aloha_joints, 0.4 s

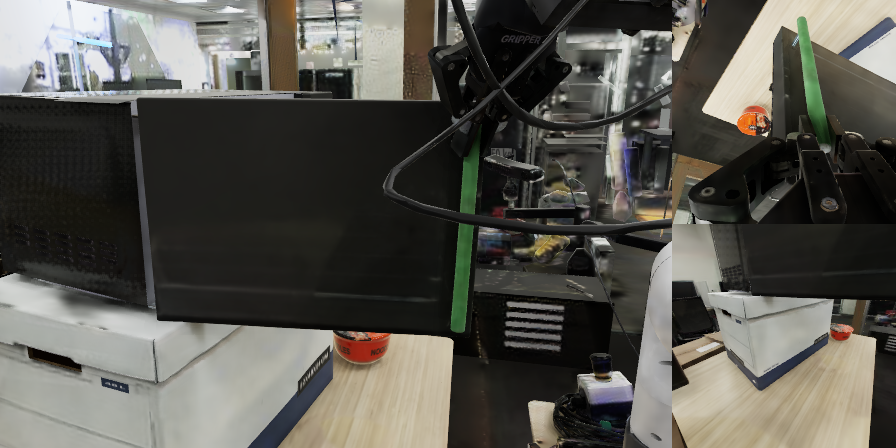R joints -17 -59 34 -123 6 84 63, 275 150 531, 27 -36 -89, 82 57 1, 15. Camera 276 673 589, 23 -94 -26, -97 -24 0
[-0.301, -1.038, 0.593, -2.144, 0.109, 1.466, 1.094, 0.17]

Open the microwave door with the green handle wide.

[-0.321, -1.016, 0.616, -2.116, 0.116, 1.446, 1.125, 0.00]
